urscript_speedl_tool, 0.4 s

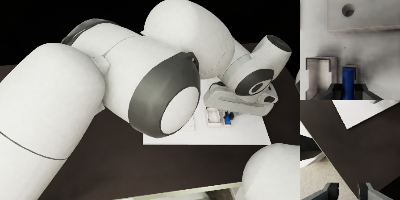R 462 588 431, 0 100 0, 46 0 89, 24. L 245 684 567, -24 97 0, 97 24 0, 13. Camera 716, 0 73 68, 100 0 0

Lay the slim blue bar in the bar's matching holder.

speedl(in_tool([0.000, 0.000, 0.000, 0.00, 0.00, 0.00]), a=5) # right
rq_move(176) # right
speedl(in_tool([-0.001, -0.001, 0.001, -0.01, 0.00, 0.00]), a=5) # left
rq_move(173) # left
